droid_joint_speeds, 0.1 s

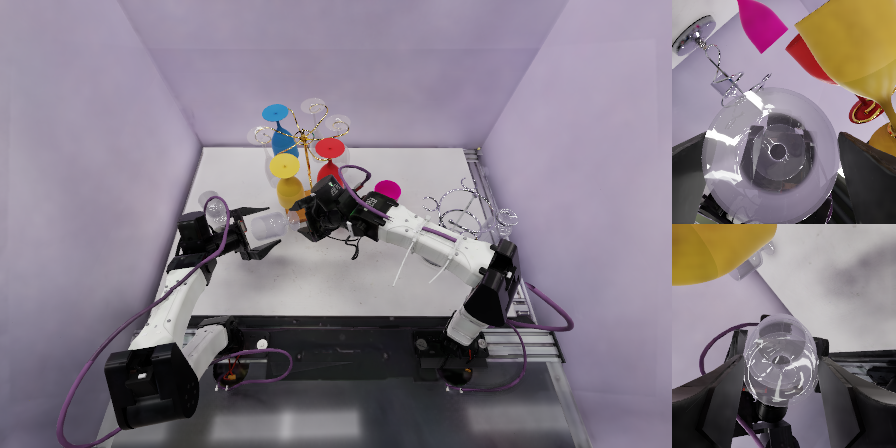R joints 54 99 91 -37 6 109, 272 108 247, 49 52 -70, -64 -33 -70, 56. L joints 9 57 30 -10 53 -107, 272 193 209, 61 -71 -36, 71 29 64, 91. Camera -110 11 858, 51 0 -86, 0 -100 0

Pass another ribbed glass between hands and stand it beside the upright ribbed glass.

[0.00, 0.00, 0.00, 0.00, 0.00, 0.00, 0.50, 0.01, 0.00, 0.00, -0.01, 0.01, 0.01, 0.00]
